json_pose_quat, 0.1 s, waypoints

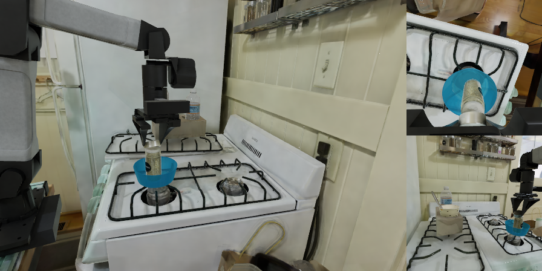R 306 5 167, -1 -5 -100, -100 -2 1, 40. Camera 175 -539 367, 44 84 -31, 89 -45 4
{"arm": {"position": [0.306, 0.005, 0.167], "rotation": [0.022, 0.715, -0.698, 0.014], "gripper": 0.040}}

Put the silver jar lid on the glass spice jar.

{"arm": {"position": [0.305, 0.003, 0.166], "rotation": [0.023, 0.716, -0.697, 0.014], "gripper": 0.000}}
